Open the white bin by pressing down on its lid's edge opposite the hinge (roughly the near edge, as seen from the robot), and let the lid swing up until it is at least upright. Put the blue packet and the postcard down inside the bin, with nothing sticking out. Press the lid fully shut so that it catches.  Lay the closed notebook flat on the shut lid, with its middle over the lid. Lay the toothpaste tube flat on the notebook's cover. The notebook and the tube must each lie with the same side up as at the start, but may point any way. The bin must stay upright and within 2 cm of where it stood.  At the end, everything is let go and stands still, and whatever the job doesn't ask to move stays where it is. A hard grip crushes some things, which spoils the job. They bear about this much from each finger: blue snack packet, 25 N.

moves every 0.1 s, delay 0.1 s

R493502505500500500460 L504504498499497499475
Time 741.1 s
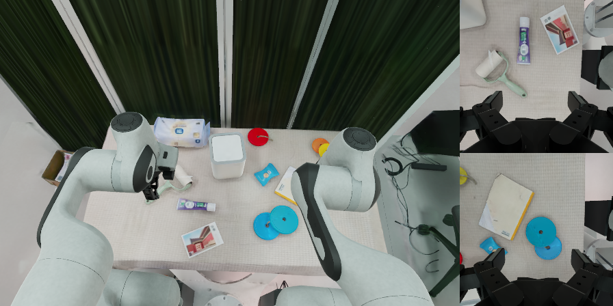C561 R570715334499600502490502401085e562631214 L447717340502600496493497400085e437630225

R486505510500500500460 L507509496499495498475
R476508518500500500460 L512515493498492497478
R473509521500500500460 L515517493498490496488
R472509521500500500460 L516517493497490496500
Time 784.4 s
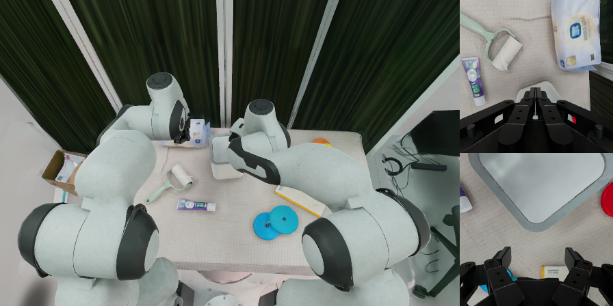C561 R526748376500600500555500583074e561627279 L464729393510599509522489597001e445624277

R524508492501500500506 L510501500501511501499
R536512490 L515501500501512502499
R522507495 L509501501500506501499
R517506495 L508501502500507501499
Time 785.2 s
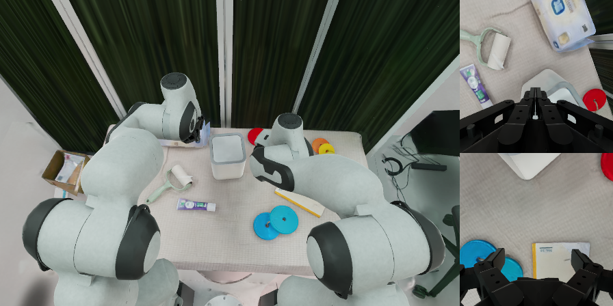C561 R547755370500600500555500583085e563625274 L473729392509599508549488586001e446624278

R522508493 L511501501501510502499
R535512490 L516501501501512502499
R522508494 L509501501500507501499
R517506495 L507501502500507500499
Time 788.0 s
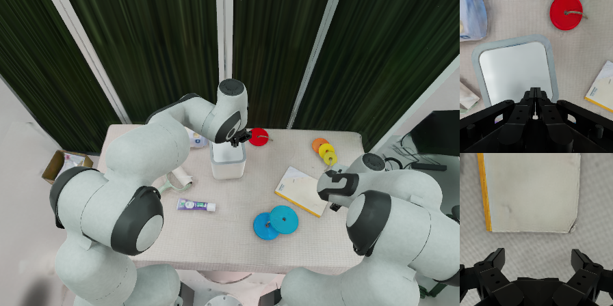C561 R612779351500600500555500583085e583630280 L510735390506600505599495488001e446629293

L519508501501518502499
L520509500500518502499
L519511501500518501499
L518511502500518501499
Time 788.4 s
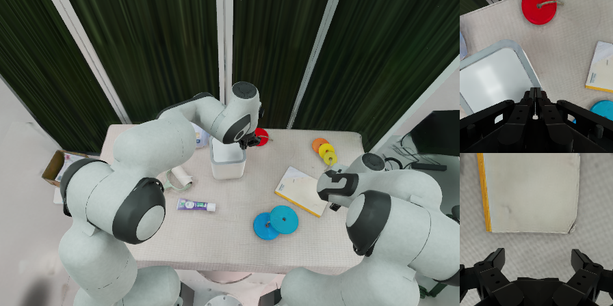C561 R612778351500600500555500583085e583630280 L518738389505600504592497461001e447632298

L519511502501519502499
L520510502501518502499
L519511501500518502499
L517512502500518501499
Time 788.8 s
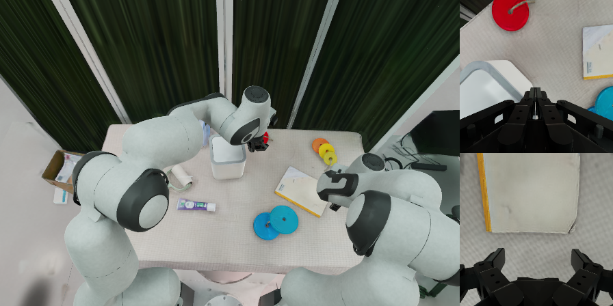C561 R612779351500600500555500583085e583630280 L526743389504600504577499437001e448636305

L517513502500518501499
L518514501500518502499
L517514501500518502499
L516515502500518502499
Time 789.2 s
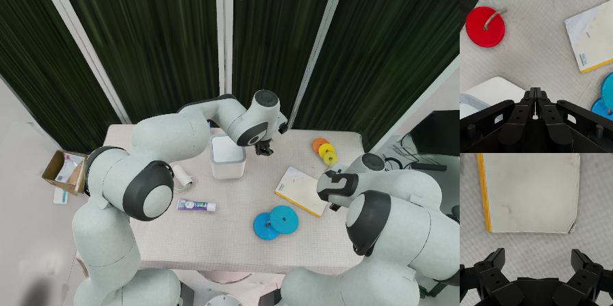C561 R612779351500600500555500583085e583630280 L534748388504600503556500417001e450640311

L515515502500518501499
L517515502500518501499
L517515502500519501499
L516515502500519502499
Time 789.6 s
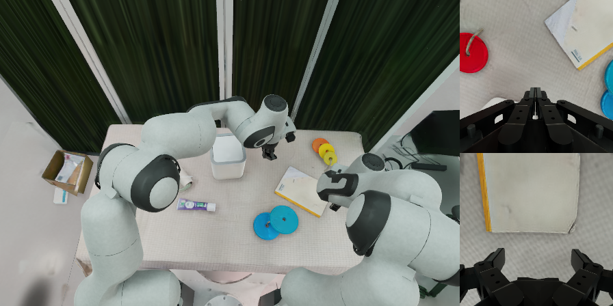C561 R612778351500600500555500583085e583630280 L540754388503600502531501405001e452646317

L515516502500518502499e513514511
L515517502500518502499e513514510
L515518501500518501499
L514519502500518501499
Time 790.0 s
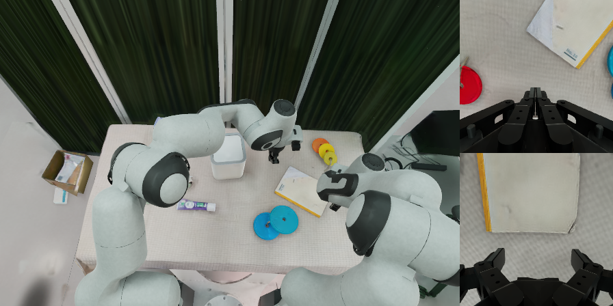C561 R612778351500600500555500583085e583630280 L547760387502600501502501400001e456651321

L513519503500518501499
L514517502500518501499
L514516501500518501499
L512516501500516501499
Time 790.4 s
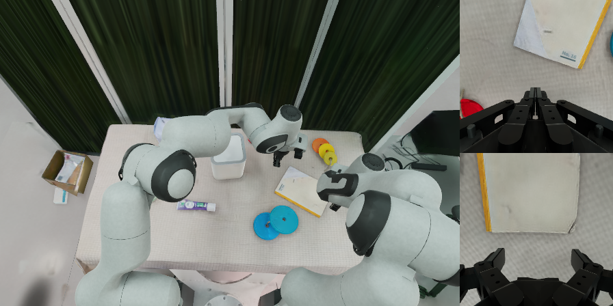C561 R612778351500600500555500583085e583630280 L553767387502600500474500403001e460658325

L508512501500510501499
L507510501500508501499
L506508502500508501499
L506509501500507501499
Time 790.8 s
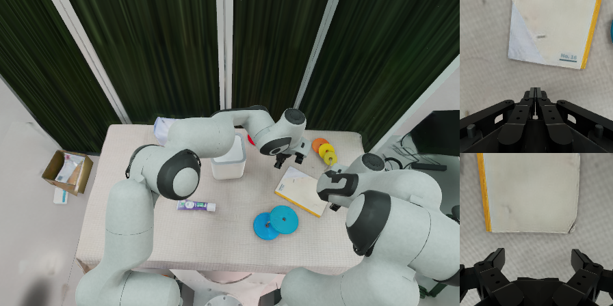C561 R612778351500600500555500583085e583630280 L556771387501600500458500409001e462663327

L505509501500507501499
L504507501500506501499
L505507501500505501499
L505508501501506501499
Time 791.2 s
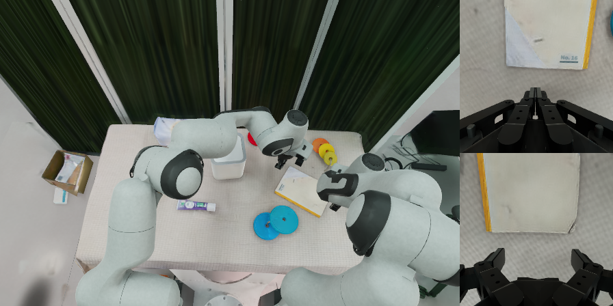C561 R612778351500600500555500583085e583630280 L558773387501600499450500414001e463665329

L504507501501504501499
L501504502
L500503502
L500503501
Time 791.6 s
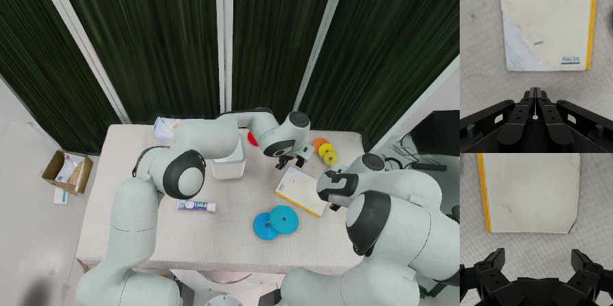C561 R612778351500600500555500583085e583630280 L560774387500600500446500416001e464667329

L500503501
L500503501
L500502501
hold
hold
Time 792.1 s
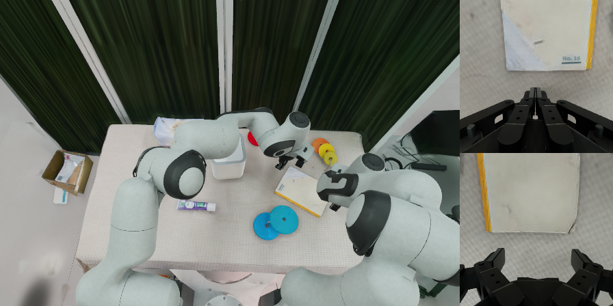C561 R612778351500600500555500583085e583630281 L559775387500600500446500416001e465667329

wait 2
R501506501 L501507499
R501512501 L502513499
R501522502 L503523499
R501528503 L504527500
R501524504 L503523500
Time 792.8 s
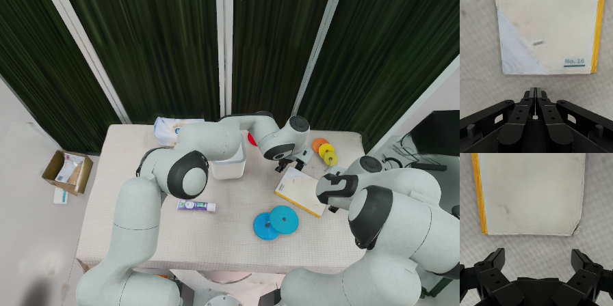C561 R612784350500600500555500583085e586632284 L560782386499600500446499416001e466670330

R501518503 L503516500
R500509503 L501507501
R500506502 L501505501
R498504503 L502504499
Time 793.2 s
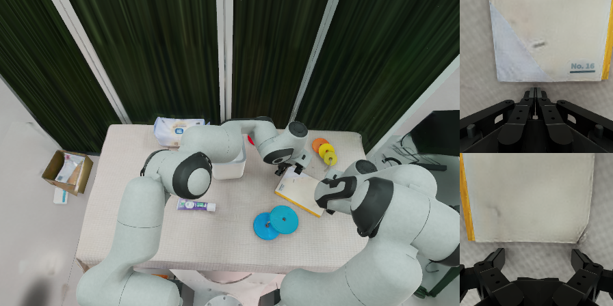C561 R612791351500600500555500583085e589636290 L561788386499600500446500416001e468674331

R497503503 L504503498
R495502504 L506502497
R495501505 L508502495
R496501504 L507501496
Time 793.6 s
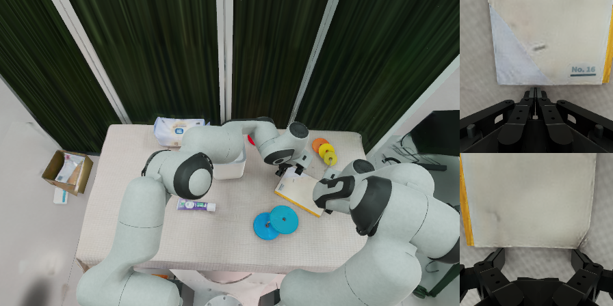C561 R610791352500600500555500583085e589636290 L562788386499600500446500416001e468675331

R496501504 L506501496
R496498504 L506498496
R496495504 L506495496
R496485504 L506486496
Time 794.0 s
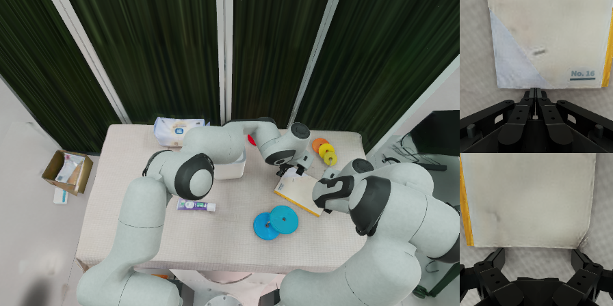C561 R610791352501600500555500583085e588636290 L562788386499600501446500416001e469674331

R495478503 L505477495
R495479502 L504477494
R494487502 L504485494
R495497503 L504495494
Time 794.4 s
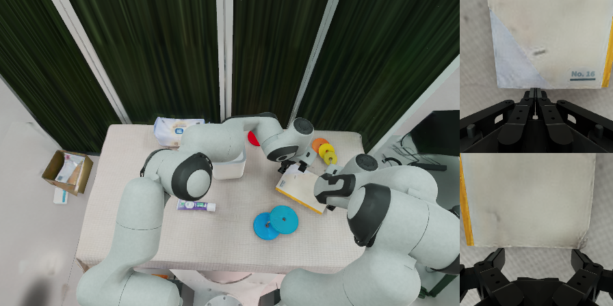C561 R610783353501600500555499583085e585632285 L562780386498600501446500416001e468671330

R495500503 L505498495
R496500503 L505498495
R495500503 L505499495
R495500503 L505499495
R495500503 L505499495
R496500503 L505499495
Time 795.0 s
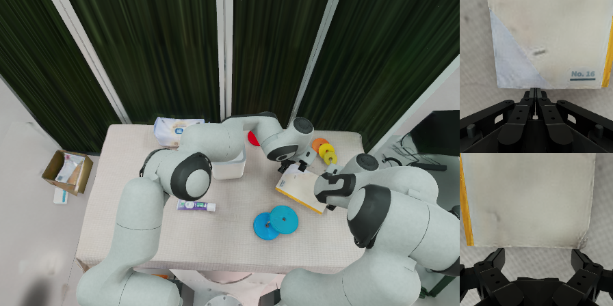C561 R610783353501600500555500583085e585632284 L562780386498600501446500416001e468670330

R496500503 L505499495
R496500503 L505499495
R495500503 L505499495
R495500503 L505499495
R495500503 L505499495
R495500503 L505498495
R492496505500499501500 L501495496
R488492506 L497491497499499499499
R479483510500497501500 L487482500499498499499
R473477512500497500500 L480475501499498498499
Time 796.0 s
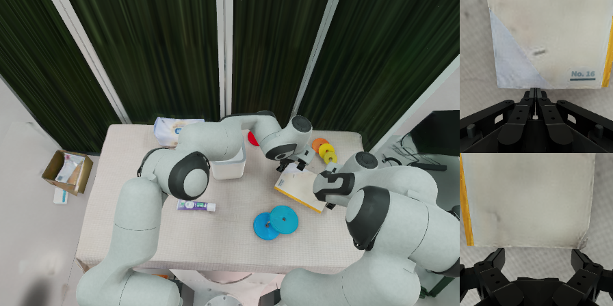C561 R608780354500600500554500584085e583631283 L560778386498600501447500415001e466668329

R467472513500497500500 L474470502499498498499
R466471513500497501500 L473469502499497498499
R467471513500496501500 L474470501499497499499
R467471514500496501500 L474470501499497499499
